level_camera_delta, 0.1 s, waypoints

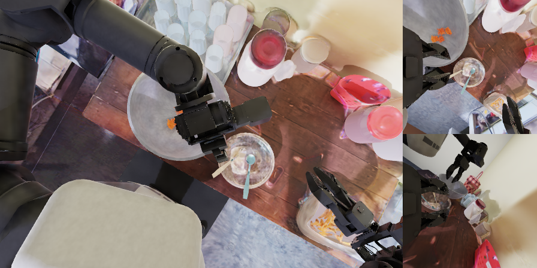R 296 658 -58, -54 33 77, 71 67 21, 43. L 50 677 14, 22 96 -17, 26 -23 -94, 43. Camera 874, 0 100 7, 100 0 0

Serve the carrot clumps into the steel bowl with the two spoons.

R495500499499498501498 L500505485498503499499
